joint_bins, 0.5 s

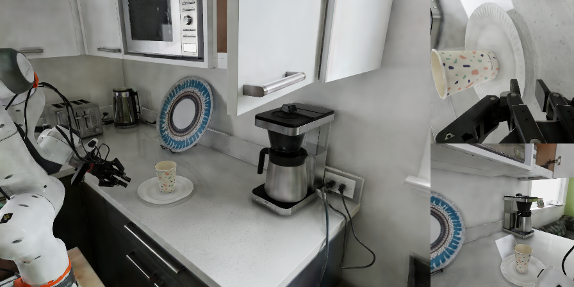R joints -32 -12 93 -144 -51 121 45, 356 270 56, 64 -51 -57, -45 36 -82, 24. Camera -63 -746 622, 62 70 -36, 75 -67 -1

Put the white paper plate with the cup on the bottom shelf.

75 104 174 131 132 149 129 70
